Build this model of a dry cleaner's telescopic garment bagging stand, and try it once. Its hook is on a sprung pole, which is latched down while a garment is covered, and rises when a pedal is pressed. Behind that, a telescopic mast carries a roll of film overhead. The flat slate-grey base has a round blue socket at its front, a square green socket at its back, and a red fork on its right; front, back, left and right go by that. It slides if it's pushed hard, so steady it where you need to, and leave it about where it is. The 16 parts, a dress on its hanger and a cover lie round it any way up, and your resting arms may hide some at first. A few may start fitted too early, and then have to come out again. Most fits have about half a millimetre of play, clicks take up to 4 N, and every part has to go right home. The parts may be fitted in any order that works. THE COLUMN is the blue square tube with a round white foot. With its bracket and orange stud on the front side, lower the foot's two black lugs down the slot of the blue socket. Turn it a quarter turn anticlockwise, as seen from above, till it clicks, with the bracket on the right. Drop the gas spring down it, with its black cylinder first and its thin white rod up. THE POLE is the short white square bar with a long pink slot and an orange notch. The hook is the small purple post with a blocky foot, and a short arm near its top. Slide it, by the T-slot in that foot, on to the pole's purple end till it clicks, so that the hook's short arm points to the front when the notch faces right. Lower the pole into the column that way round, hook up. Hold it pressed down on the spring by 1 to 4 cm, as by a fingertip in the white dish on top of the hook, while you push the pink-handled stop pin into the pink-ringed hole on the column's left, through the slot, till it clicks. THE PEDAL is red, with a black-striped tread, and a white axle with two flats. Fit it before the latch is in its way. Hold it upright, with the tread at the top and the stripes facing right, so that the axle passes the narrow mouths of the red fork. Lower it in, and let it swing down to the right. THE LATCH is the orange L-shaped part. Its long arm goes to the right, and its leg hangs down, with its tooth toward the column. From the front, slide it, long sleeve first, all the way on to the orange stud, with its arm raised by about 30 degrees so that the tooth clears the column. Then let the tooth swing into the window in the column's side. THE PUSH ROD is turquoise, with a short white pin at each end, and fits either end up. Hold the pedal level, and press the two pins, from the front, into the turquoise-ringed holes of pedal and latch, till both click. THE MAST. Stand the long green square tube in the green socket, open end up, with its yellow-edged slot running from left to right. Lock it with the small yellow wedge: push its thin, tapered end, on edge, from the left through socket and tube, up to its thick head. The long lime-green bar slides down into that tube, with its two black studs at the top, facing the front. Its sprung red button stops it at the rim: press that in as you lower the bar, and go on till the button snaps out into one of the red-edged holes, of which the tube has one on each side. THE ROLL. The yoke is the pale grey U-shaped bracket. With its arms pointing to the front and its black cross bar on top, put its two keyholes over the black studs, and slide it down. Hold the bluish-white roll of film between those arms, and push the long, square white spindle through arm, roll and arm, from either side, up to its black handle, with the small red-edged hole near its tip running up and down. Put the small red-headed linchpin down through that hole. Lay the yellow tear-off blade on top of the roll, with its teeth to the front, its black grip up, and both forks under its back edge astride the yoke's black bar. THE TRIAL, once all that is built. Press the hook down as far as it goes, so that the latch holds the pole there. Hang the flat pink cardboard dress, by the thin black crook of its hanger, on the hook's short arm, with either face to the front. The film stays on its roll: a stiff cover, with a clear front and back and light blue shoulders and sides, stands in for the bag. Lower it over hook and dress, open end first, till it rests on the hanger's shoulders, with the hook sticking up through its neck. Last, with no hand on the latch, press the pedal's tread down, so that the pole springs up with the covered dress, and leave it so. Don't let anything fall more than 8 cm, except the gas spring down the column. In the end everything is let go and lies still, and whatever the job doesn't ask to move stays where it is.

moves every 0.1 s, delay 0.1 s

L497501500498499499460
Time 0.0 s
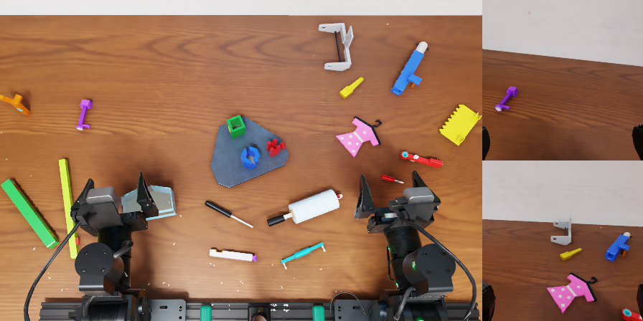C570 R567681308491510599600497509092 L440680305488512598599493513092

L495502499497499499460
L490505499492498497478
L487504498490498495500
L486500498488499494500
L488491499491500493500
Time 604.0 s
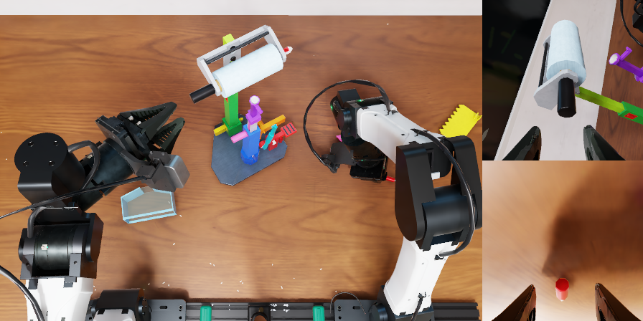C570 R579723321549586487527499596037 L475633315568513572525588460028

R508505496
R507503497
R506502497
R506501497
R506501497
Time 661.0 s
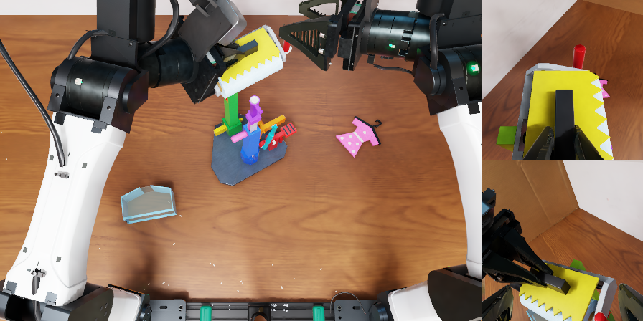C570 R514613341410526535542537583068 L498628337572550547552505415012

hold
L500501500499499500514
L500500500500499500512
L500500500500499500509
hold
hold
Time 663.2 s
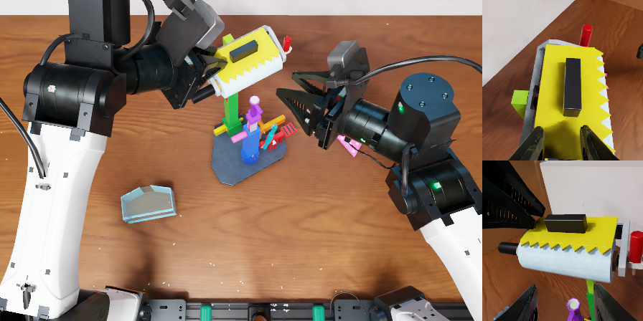C570 R513631325420517557560518578035 L490627334569553548556501417023

R504535499507520499500 L497483494505503499500
R503536503508521499500 L498485495504503499500
R502538503509521499500 L499486496504503499500
R503537506508520499500 L500487496504503499500
R505533509507518498500 L500488497504503499500
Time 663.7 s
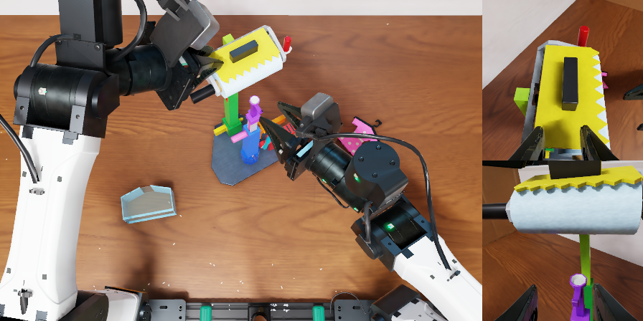C570 R508646322431508572572509569035 L489625333570553548556502417023

R505530511505516497500 L500488497503502499500
R505526509503514497500 L500490497503502499500
R505520507503511498500 L501494498
R505515505503509498500 L500498499
R505512504503508498500
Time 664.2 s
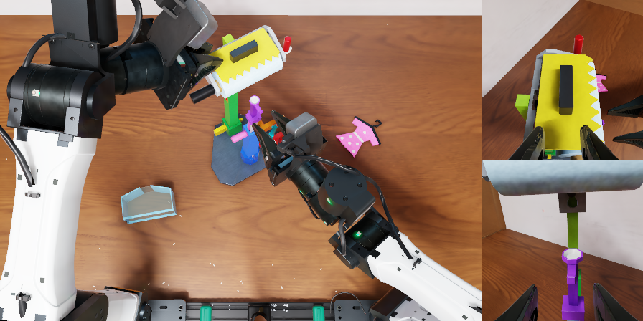C570 R507656324441504581581504558035 L489622332571551548554504416023

R504510503503506498500
R504510503502506498500
R503510503502505499500
R502510503502505499500
R503509502502504499500
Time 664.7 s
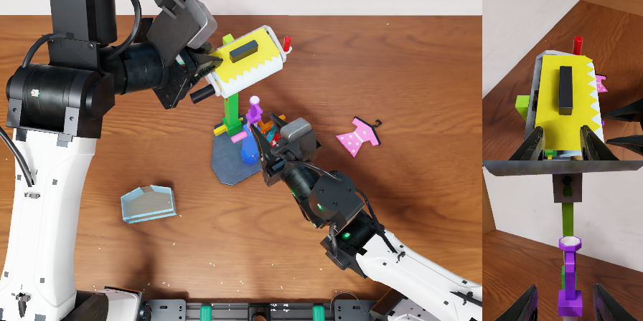C570 R506660325446501584584502554035 L489622332572550548554504416023

R504506501501503498500
R505503500501503499500
R504500500
R504501500
R504501500
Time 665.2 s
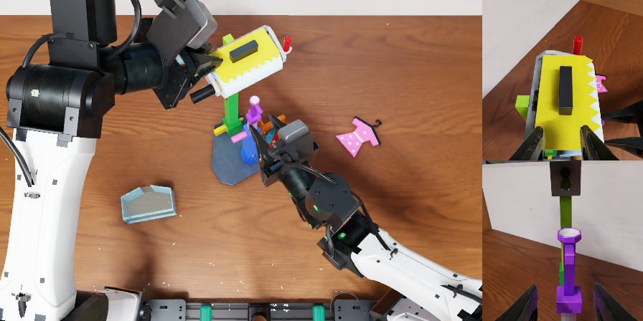C570 R506661326447501585585501553035 L489622332572550548554504416023

R503501500
hold
hold
hold
hold
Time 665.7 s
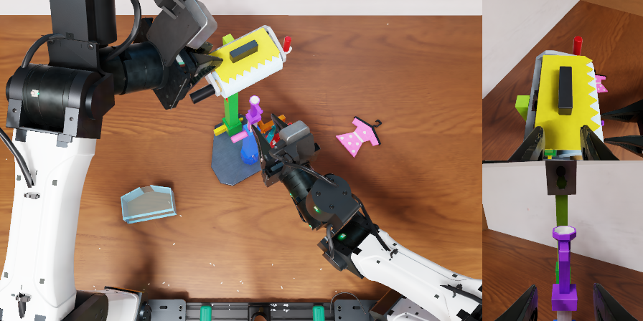C570 R507662326449501586586500551035 L489622332572550548554504416023

hold
R499500502
R499500504
R496501508501500500500
R495499511502500501500
R493497513
R493493513503500501500
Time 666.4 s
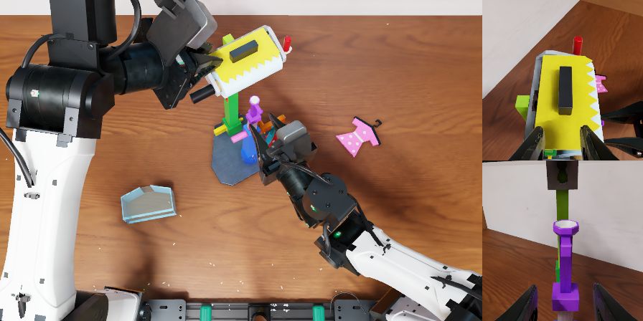C570 R506664327449501586586500551035 L489622332572550548554504416023

R493488513504500502500
R494486513504500502500
R494487514504500502500
R495487513503500502500
R497488512503500502500
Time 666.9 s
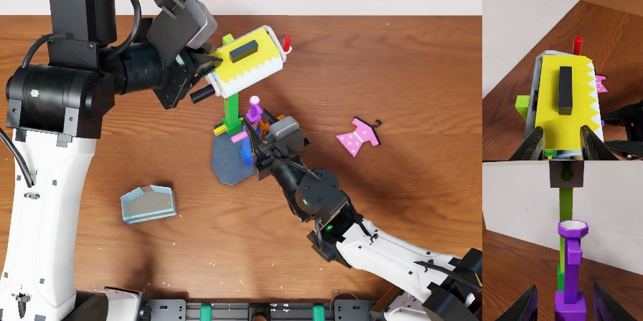C570 R503664330449500586586499551035 L489622332572550548554504416023

R498488511503500502500
R499488510502500502500
R499488509
R499487508502500502500
R499489507
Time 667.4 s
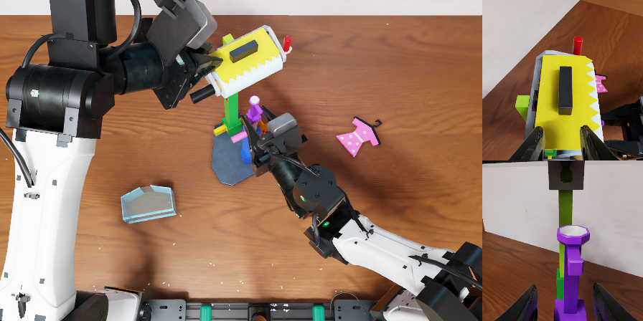C570 R502664331449499586586499551035 L489622332572550548554504416023

R500490507
R500490507
R500492506
R499496503
hold
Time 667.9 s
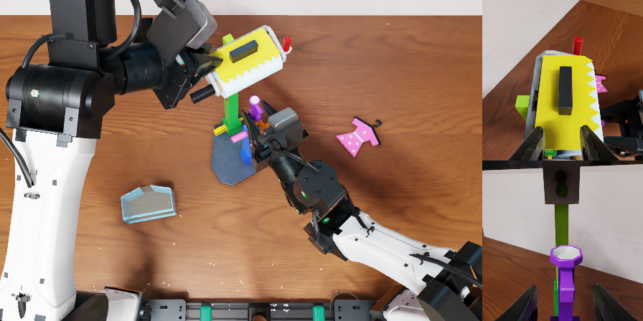C570 R502661333449496586586499551035 L489622332572550548554504416023

hold
R500500501500500500474
R500500500500500500474
R500500500500500500489
hold
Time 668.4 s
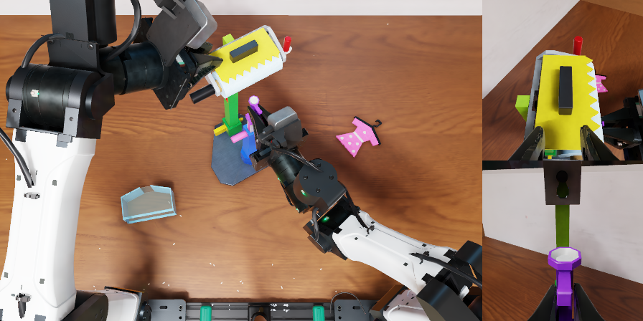C570 R502661333449497586586499551009 L489622332572550548554504416023

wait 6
R500502500
R499504500
R499508500
R500512499
R500517499
R501521498
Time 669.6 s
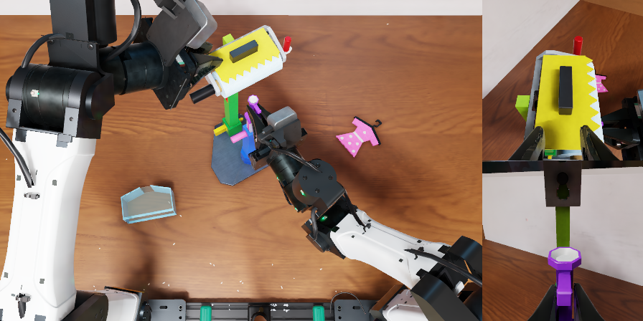C570 R502661333449494586586500551009 L489622332572550549554504416023

R501525497498500498500
R502529496497500497500
R502533496495500496500
R502535496494500495500
R503536496494500495500
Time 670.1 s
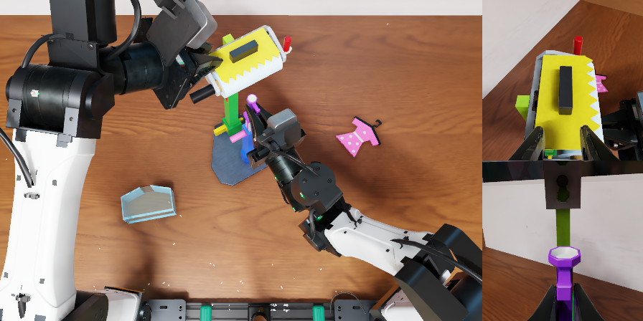C570 R501662334449489586586500551009 L489622332572550549554504416023

R503538496494500494500
R502540496493500494500
R502540495492500494500
R503540495492500494500
R503540495492500493500
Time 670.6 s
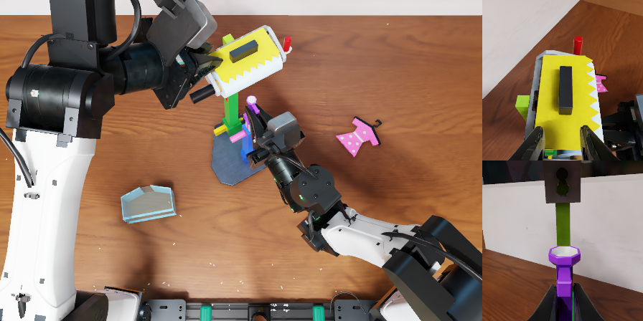C570 R501664334449487585586501551009 L489622332572550549554504416023

R503537495492500494500
R503533495493500494500
R503531495493500494500
R503528495494500495500
R503527495494500495500
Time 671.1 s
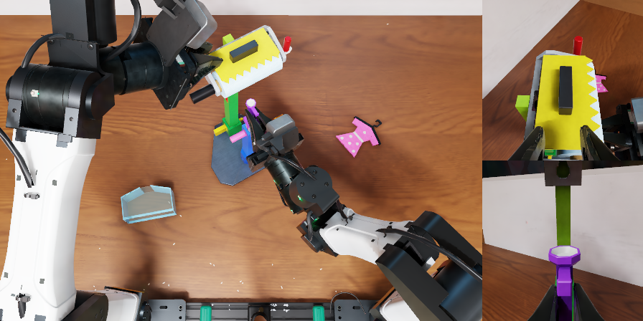C570 R501667334449490586586500551009 L489622332572550549554504416023

R502524496494500496500
R501519497495500496500
R501513498497500498500
R500509498
R500507498
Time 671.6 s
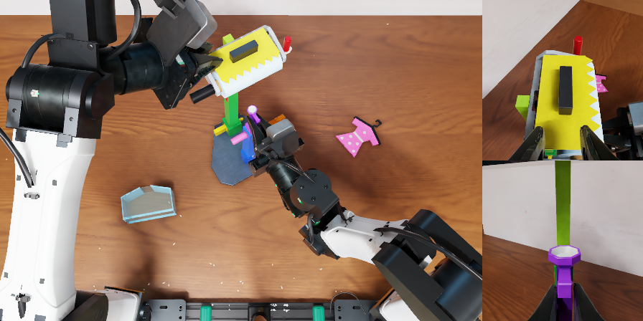C570 R502672333449494586586499551009 L489622332572550549554504416023

R500503499
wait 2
R500497500
R499495500501500501500
R500493500
R500492500
R501491500501500501525
R501491499501500501525
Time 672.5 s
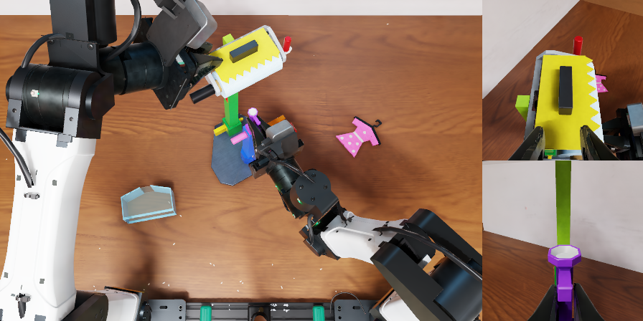C570 R502674333449498586586499551015 L489622332572550549554504416023

R503482494504500504513
R505476489506500505500
R508472486507500506500
R506465487509500507500
R504464489509500508500
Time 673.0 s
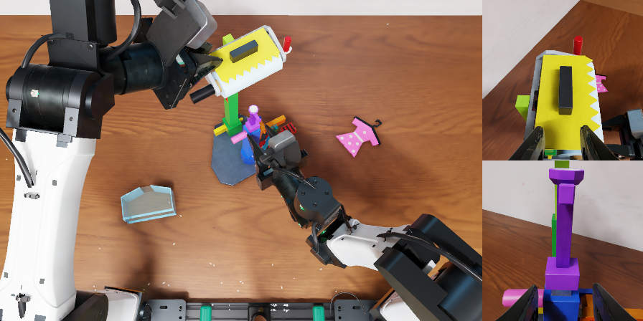C570 R506681328449506586586497551034 L489622332572550549554504416023

R503465491509500508500
R502465492509501508500
R501465495509501508500
R501465495509501508500
R502466495508500507500
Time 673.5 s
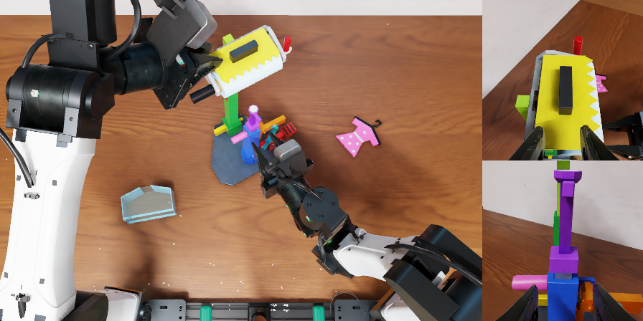C570 R507681325449505586586497551034 L489622332572550549554504416023

R502466494508500507500
R500466496508500507500
R498468498508500507500
R498470500508500507500
R498470500508500507500
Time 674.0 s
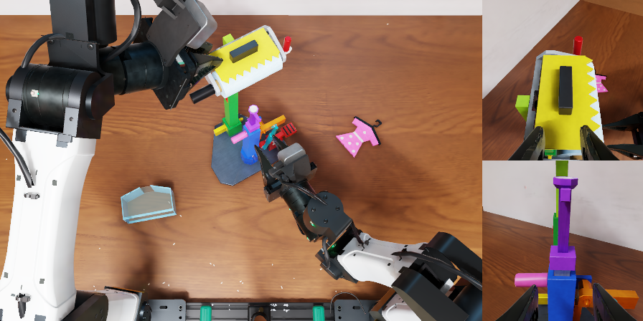C570 R509680323449504586586497551034 L489622332572550549554504416023

R498470501508500507500
R497470501508500507500
R498473501506500506500
R498479501505500504500
R497484502504500503500
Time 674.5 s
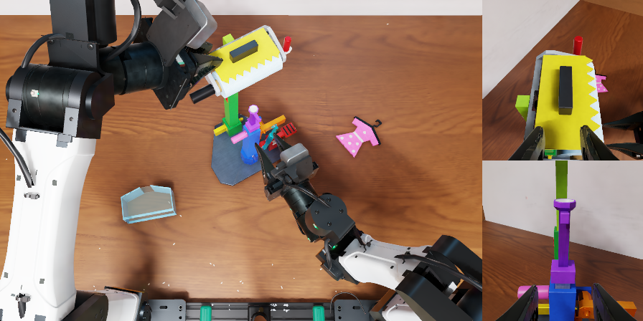C570 R509675323449499586586499551034 L489622332572550549554504416023

R497492502
R498496502
hold
hold
hold
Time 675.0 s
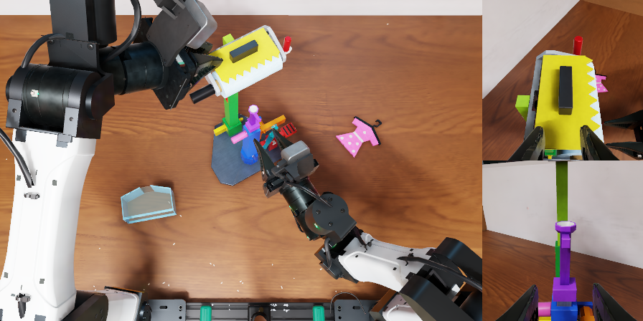C570 R508672323449495586586499551034 L489622332572550549554504416023

hold
R500502500
R500502500
R500502500
R500502500
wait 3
R504503502497502500500
R507504503495504501500
R514506506491507503500
R521503508488510507500
R525502510485513509500
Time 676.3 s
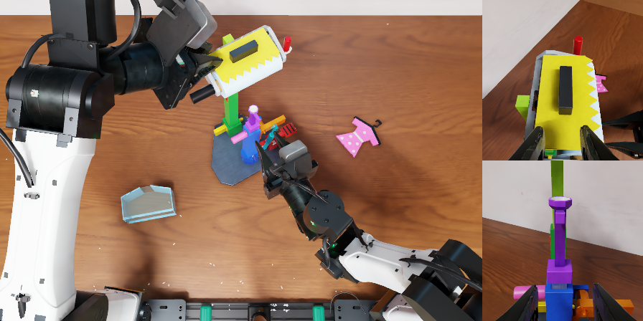C570 R509677324452505587587499548034 L489622332572550549554504416023

R529501512484515511500
R531500514484517513532
R531500514484518513532
R531501514483518513515
R531501514484518513500
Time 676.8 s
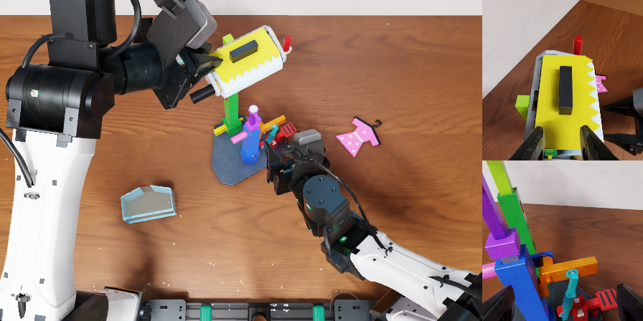C570 R519684327467529590594511531065 L489622332572550549554504416023

R530500514485518514500
R529502513484518513500
R529503513484518513500
R528502513484518513500
R526505513484517513500
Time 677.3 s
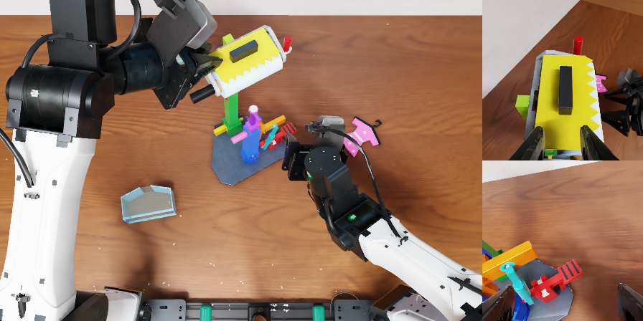C570 R531690331485551584598522504065 L489622332572550549554504416023

R525510512483516512500
R524513511482516511500
R524513511481516511500
R523512512482516511500
R523512512482516511500
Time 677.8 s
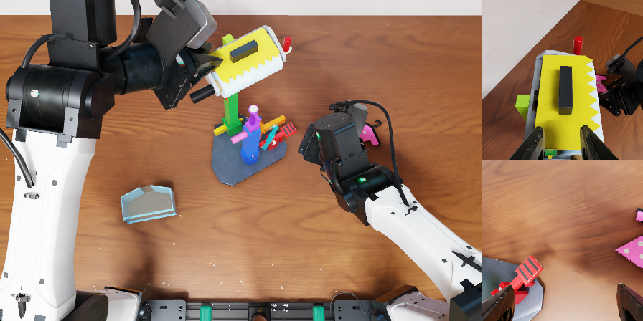C570 R543696336499574567593525474065 L489622332572550549554504416023

R523513511482516510500
R524513511482516510500
R524513510482517510500
R524514510482517509500
R523514510482517509500
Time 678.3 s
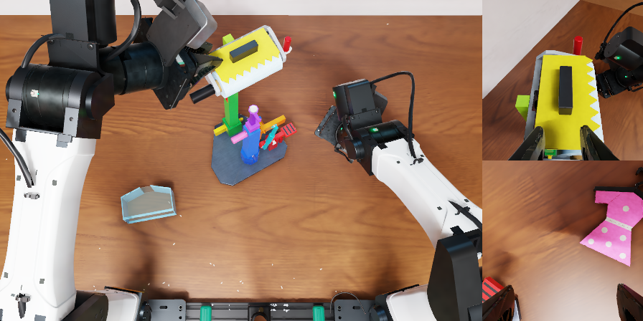C570 R552702339504589545585520452065 L489622332572550549554504416023

R523514510482517508500
R523514510483516508500
R521512509485515507500
R517510506488513506500
R513508505490511506500
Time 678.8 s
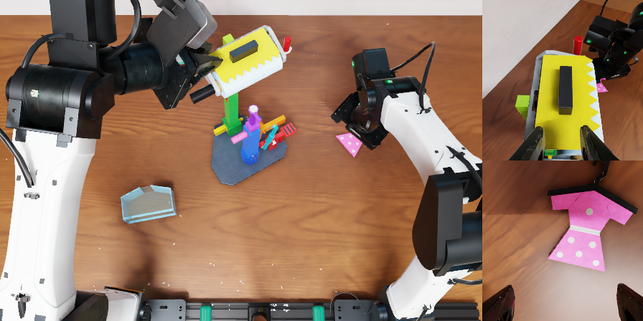C570 R561708343505598519574509433065 L489622332572550549554504416023

R512507504491510505500
R511507503492509504500
R511506502493509503500
R510506501493508503500
R508504500496507503500
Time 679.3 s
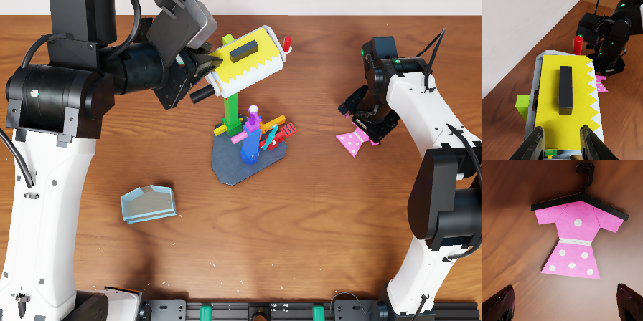C570 R565710345502600506567503426065 L489622332572550549554504416023

R508505500495507502500
R509504499494507502500
R509505500495507502500
R507505499496506502500
R505503498498505502500
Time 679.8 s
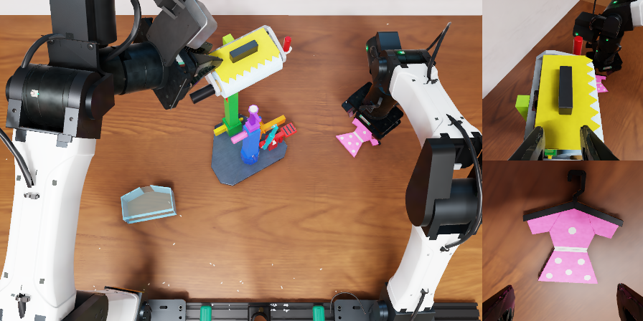C570 R567711346502600502564500423065 L489622332572550549554504416023

R504502498498504502500
R504502497498504501500
R504501497498504501500
R504502498499503501500
R502501499
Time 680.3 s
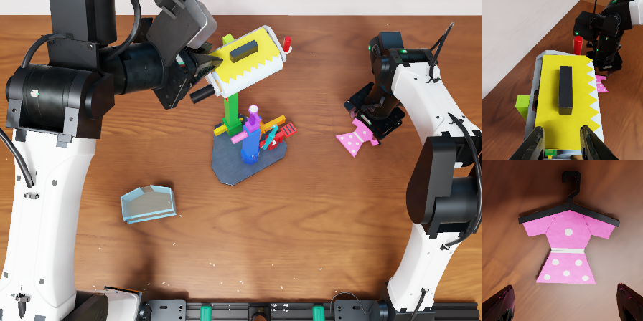C570 R568712346500600500562500422065 L489622332572550549554504416023

hold
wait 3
R500504499
R500506500
R500515498
R500522498499501500500
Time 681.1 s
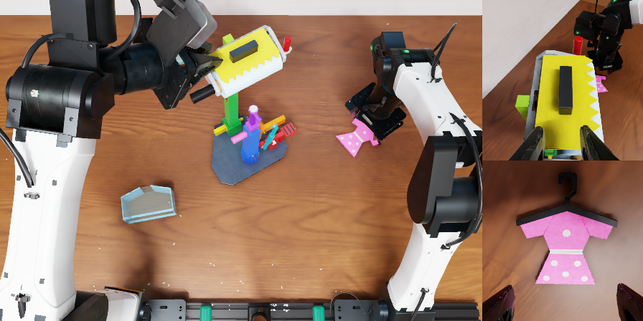C570 R568712346500600501561501421065 L489622332572550549554504416023

R500527494
R500527492497501500500
R500519493
R500516494
R500514495
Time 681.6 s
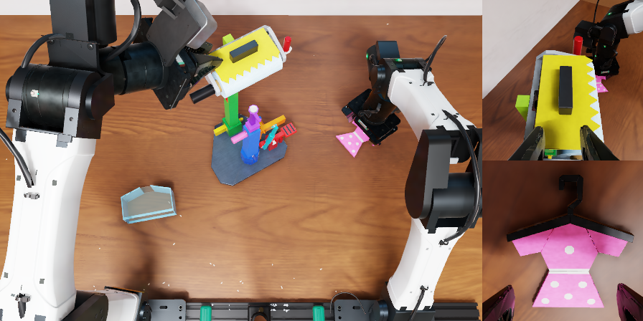C570 R568720346500600501561501420065 L489622332572550549554504416023

R501515494
R500513493
R500512494
R500513495
R501513495
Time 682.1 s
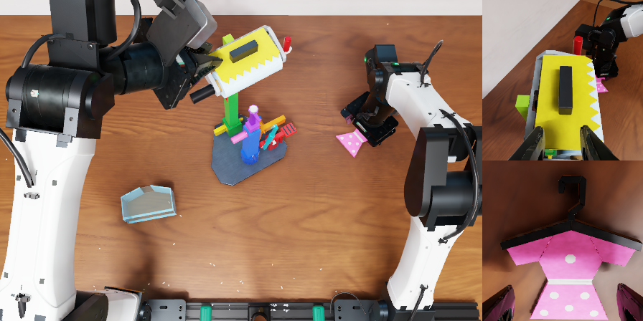C570 R568723347500600501560501420065 L489622332572550549554504416023

R501513494
R500511494
R500509494
R501507494
R501506494
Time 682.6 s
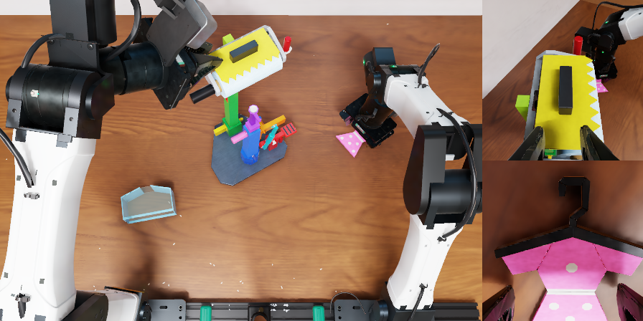C570 R568725346500600501560501420065 L489622332572550549554504416023

R500506494
R500506494
R500504496
R500502498
hold
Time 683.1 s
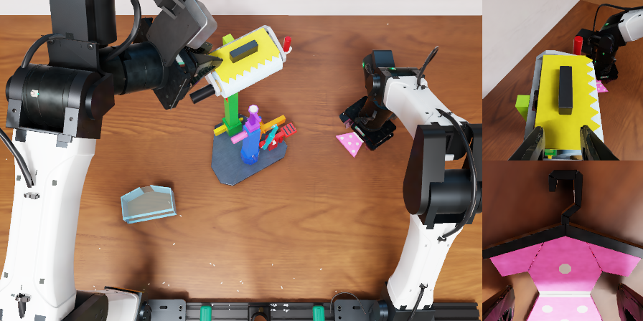C570 R568726345500600499560500420065 L489622332572550549554504416023

hold
R499501500
hold
R500501500
R500502500
R500501500
R499502500
R500501500
R499501500500500500469
R500501500500500500469
R500501498499500499485
R501501497
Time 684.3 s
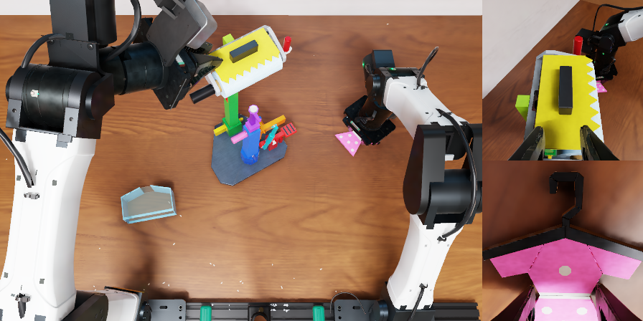C570 R568726346499600501560501420038 L489622332572550549554504416023

R501501497
R501501498
R501501499
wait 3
R500497500 L498501495499499500500
R500493500500500500500 L495502489498499500500
R499485499501499501500 L490505475495498500500
R498477499503498502500 L486509465492497500500
R496475500503498502500 L490507471493498500500
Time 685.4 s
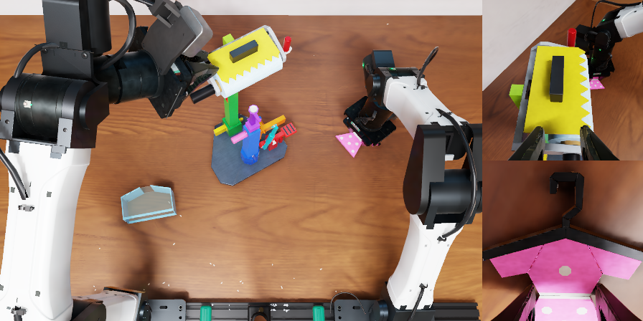C570 R568726345500600499560499420038 L487622327571552548555502417023

R493473497507494504500 L492509471492498500500
R490470495512491506500 L492515469489498500500
R488468495513489508500 L491518468488497500500
R485468496515487510500 L494517466488497499500
R483472494516485511500 L496520464487497499500
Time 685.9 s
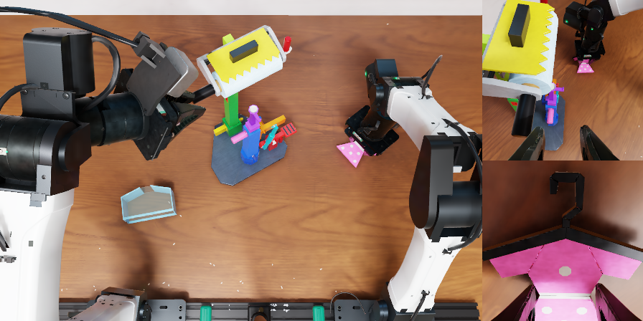C570 R567723338497600501565503424038 L483626312569559543558492419023

R482476489516484512500 L497523463485496499500
R485477495513487510500 L498517476489497499500
R485477495513487510500 L501520478488496500500
R485477495515486511500 L504527475484496500500
R484476490515485512500 L505531470482495501500
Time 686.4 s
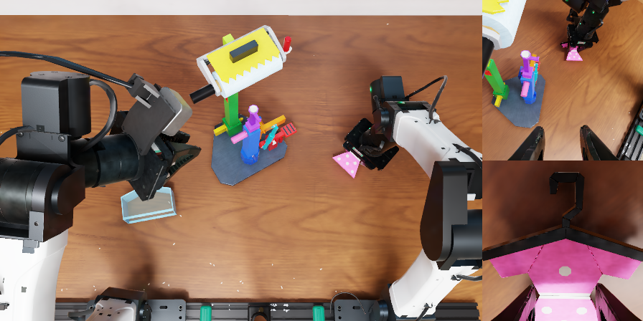C570 R564722331489599509573514433038 L482632300568563538561482423023

R483475490517483513500 L509533472481494501500
R482476489517482513500 L513536475480493501500
R482477489516483513500 L514536481481493501500
R482477490517483513500 L517537488481492501500
R481477490517483513500 L520538492481492501500
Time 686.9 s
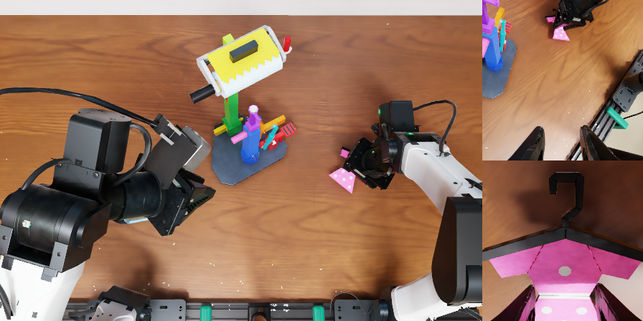C570 R560720322476595517580530448038 L487644289566570526563466430023

R481476489517483513500 L522540493481491501500
R481476489518483513500 L524540497482491502500
R481477490518482513500 L526539499482491502500
R481477489518482513500 L527540502482491502500
R484478496515486510500 L518532502485493503500
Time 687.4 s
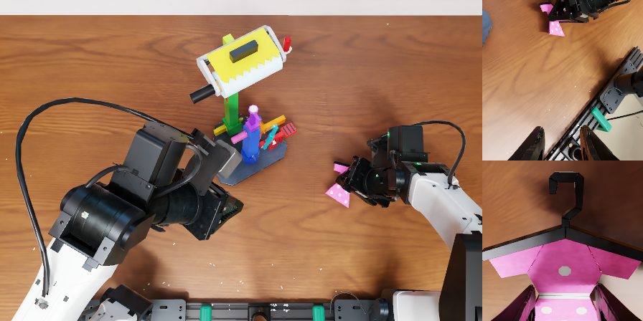C570 R555718312460589523583546467038 L499659287566574515567453442023

R484478495516486510500 L518532503485493503500
R484478493517485511500 L524531506487494502500
R483478488518484512500 L529538507485495503500
R481477488519482513500 L530541508485495504500
R480476487520481514500 L530540509485495503500
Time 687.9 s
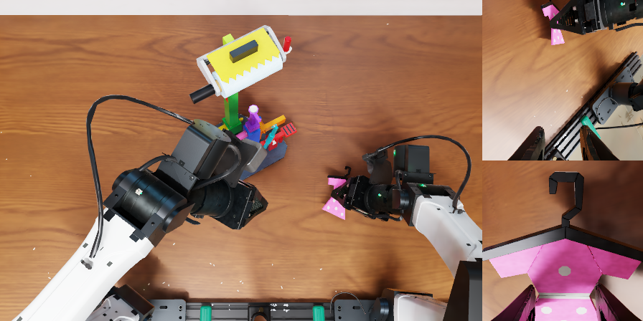C570 R552717305450583525582554481038 L508668290565576508569446452023

R481476488520482513500 L527537508487495503500
R481476488520482513500 L527537508487495503500
R481476488520482513500 L528535508487496503500
R482477488519483513500 L528534508488497503500
R484479492517486511500 L526527507491498502500
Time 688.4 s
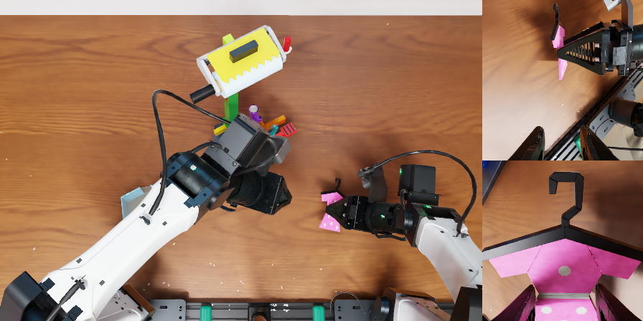C570 R547715296436573524575566504038 L520683296562579500574442465023

R487479498516489509500 L525517506494499499500
R490480501514492508500 L523510506496499498500
R492481502512493507500 L521507505497499498500
R493482502511494507500 L518506504
R493483503511495507500 L516505503
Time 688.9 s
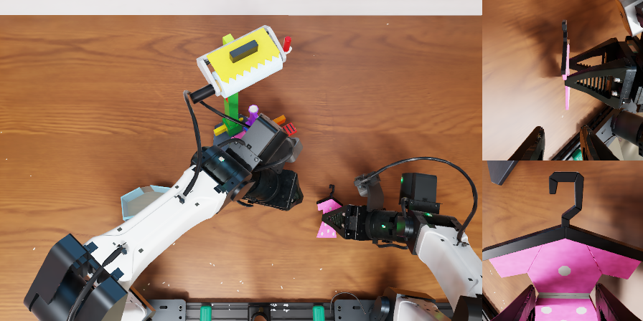C570 R545714293431568523572568513038 L525689298562579497574441470023

R494483505510496506500 L515504502
R494483506509496506500 L515505502
R495483507510497505500 L515505501
R495483507509497505500 L514506502
R496485506508498504500 L512505501
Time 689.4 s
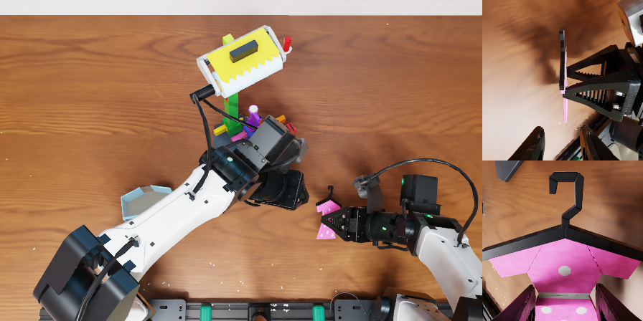C570 R544712293429565524570570517038 L529692299562578496574440470023

R497490505505498503500 L509503501
R498493504503499502500 L508502501
R499496503 L508502501
R500497503 L508502501
R501498503 L507502501
